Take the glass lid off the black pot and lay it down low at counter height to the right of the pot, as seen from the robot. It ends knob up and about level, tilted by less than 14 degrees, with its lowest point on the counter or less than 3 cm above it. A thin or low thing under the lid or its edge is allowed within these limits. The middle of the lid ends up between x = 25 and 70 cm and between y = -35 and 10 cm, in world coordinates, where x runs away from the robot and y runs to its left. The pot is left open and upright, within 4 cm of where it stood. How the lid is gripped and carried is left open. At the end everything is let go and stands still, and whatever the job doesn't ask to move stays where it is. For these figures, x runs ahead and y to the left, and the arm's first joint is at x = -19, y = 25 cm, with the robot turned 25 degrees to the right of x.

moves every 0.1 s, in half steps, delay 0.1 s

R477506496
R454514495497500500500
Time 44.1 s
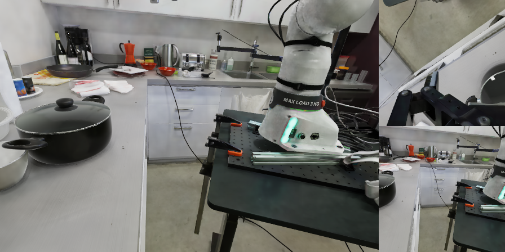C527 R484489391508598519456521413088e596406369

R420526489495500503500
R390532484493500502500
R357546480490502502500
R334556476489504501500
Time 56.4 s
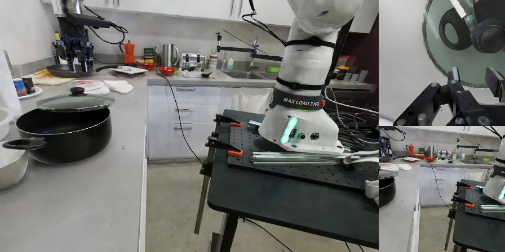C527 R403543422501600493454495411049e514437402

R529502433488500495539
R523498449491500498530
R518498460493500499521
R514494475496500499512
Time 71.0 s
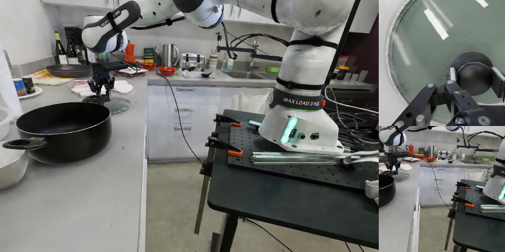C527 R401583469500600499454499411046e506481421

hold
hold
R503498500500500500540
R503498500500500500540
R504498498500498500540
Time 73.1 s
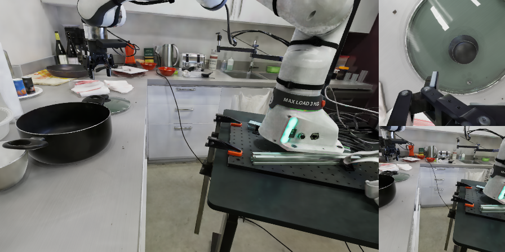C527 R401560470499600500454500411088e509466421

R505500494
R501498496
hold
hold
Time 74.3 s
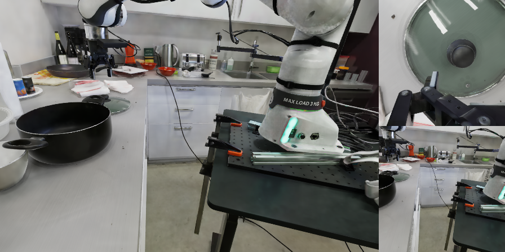C527 R402560469499600499454498411088e510465422

hold
hold
hold
hold
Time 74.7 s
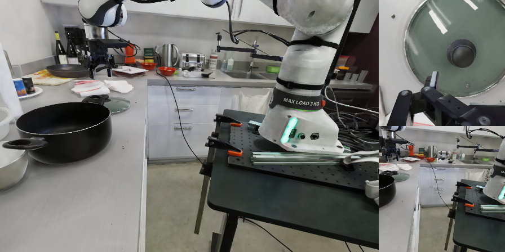C527 R402560469499600499454498411088e510465422

hold
hold
hold
hold
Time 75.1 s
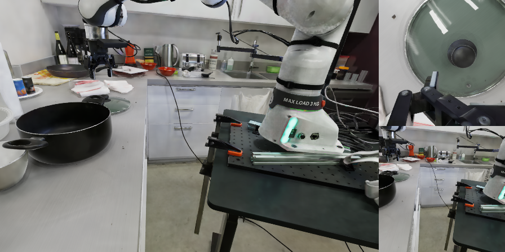C527 R402560469499600499454499411088e510465422

done
